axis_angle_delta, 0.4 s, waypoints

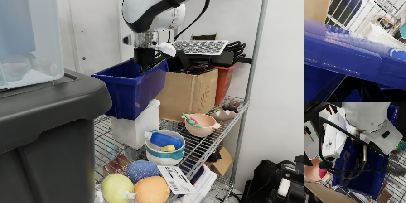R 811 -99 164, 4 -2 -100, -68 74 -4, 39. Camera 350 344 380, 65 -67 -36, -73 -69 -1

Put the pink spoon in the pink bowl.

position: -1.6 0.9 13.9; rotation: -0.90 -0.42 0.09 5.0; gripper: 2.6
